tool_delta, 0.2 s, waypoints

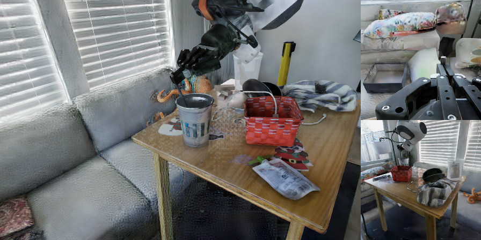R -19 154 487, -74 40 -55, -60 -2 80, 5. Camera 346, -4 48 88, 100 7 0

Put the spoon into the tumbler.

R477496503503507501495
